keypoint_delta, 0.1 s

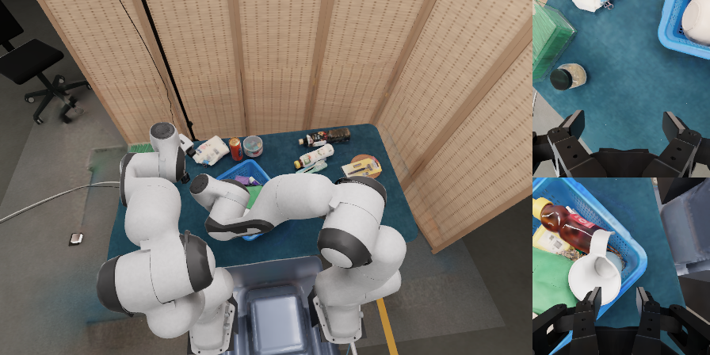R -139 1057 454, 24 97 5, -14 8 -99, 40. L -380 956 611, -19 97 15, 76 24 -61, 85. Camera 1248, -2 85 53, 100 2 0

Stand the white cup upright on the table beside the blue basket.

R499503501501500503499499494
